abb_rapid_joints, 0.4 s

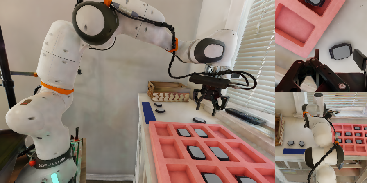R joints -13 19 -2 -87 3 109 -28, 650 -157 79, 3 3 -100, -22 98 2, 68. Camera 150 -474 286, 39 89 -26, 92 -38 7
MoveAbsJ [-12.5,19.2,-2.3,-87.2,3.1,108.6,-28.4], vmax, fine, tool0;
g_MoveTo 67.5;

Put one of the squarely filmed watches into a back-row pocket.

MoveAbsJ [-9.8,23.1,-1.0,-84.8,0.4,109.2,-27.6], vmax, fine, tool0;
g_MoveTo 67.2;
